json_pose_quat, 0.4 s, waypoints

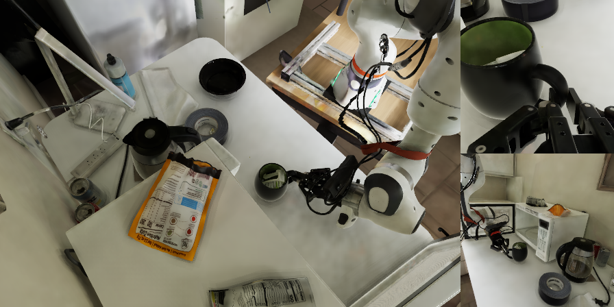R 403 28 63, 3 -87 -49, -99 3 -10, 15. Camera 812 92 922, -35 -29 -89, -64 77 0
{"arm": {"position": [0.403, 0.028, 0.063], "rotation": [0.329, 0.583, -0.637, 0.382], "gripper": 0.015}}

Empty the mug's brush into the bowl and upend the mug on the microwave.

{"arm": {"position": [0.405, 0.026, 0.063], "rotation": [0.328, 0.580, -0.636, 0.389], "gripper": 0.000}}
